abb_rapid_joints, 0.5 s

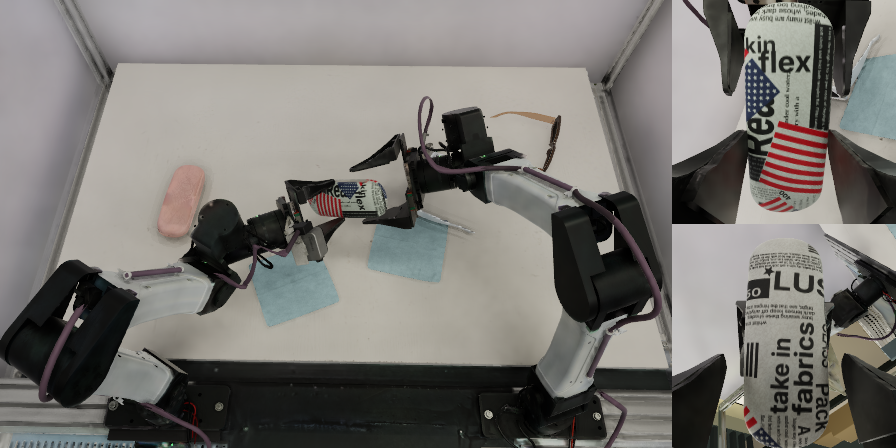R joints 20 104 67 -11 -64 86, 312 -11 182, -1 95 -32, -64 -25 -73, 85. L joints -31 80 23 61 35 43, 291 37 180, 39 -92 -2, -65 -27 -71, 58. Camera -176 17 938, 49 2 -87, 3 -100 -1
T_ROB_R: MoveAbsJ [19.8,103.6,66.7,-11.0,-64.3,86.3], vmax, fine, tool0;
T_ROB_R: g_MoveTo 85.2;
T_ROB_L: MoveAbsJ [-31.4,79.8,23.4,60.8,35.2,43.3], vmax, fine, tool0;
T_ROB_L: g_MoveTo 58.4;

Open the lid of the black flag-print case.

T_ROB_R: MoveAbsJ [19.7,103.3,66.2,-10.8,-62.9,86.2], vmax, fine, tool0;
T_ROB_L: g_MoveTo 47.7;
